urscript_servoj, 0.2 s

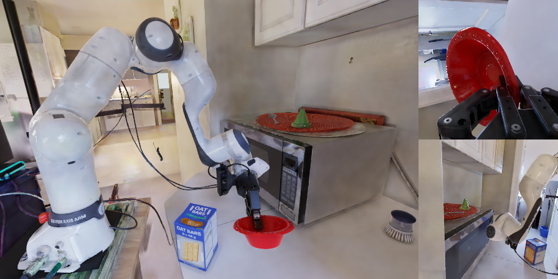R joints 34 38 -18 -119 -52 110 65, 488 -76 101, -10 -91 -41, 7 40 -91, 15. Camera 301 -510 491, 13 95 -27, 99 -15 -4
servoj([0.5930, 0.6656, -0.3217, -2.0772, -0.9051, 1.9239, 1.1365])
rq_move(213)

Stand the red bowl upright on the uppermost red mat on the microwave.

servoj([0.6043, 0.6382, -0.3277, -2.0961, -0.8829, 1.9066, 1.1032])
rq_move(211)
